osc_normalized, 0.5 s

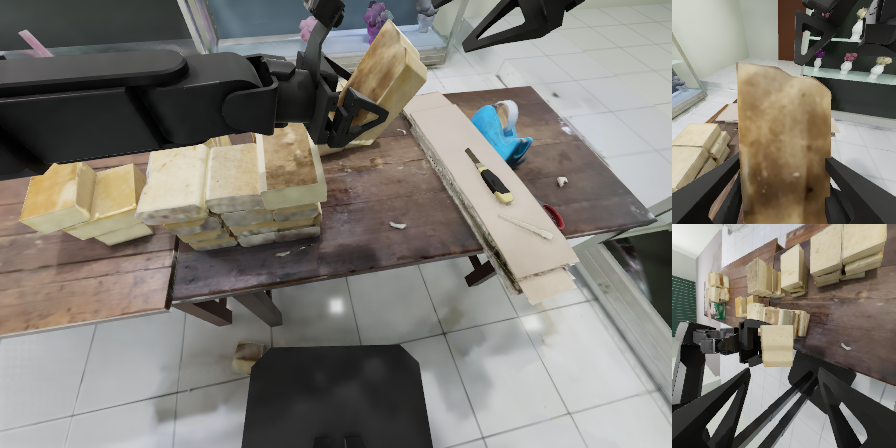R 542 -120 422, 15 66 -74, 26 -75 -61, 78. L 534 -31 331, 34 -90 -28, -93 -36 3, 65. Base. Camera 215 25 545, 51 -3 -86, -2 -100 2

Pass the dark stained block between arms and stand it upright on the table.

[-0.001, 0.025, 0.004, 0.005, -0.002, 0.008, -0.56, -0.005, -0.036, 0.005, -0.005, -0.005, -0.010, -0.25, 0.000, 0.000, 0.000]
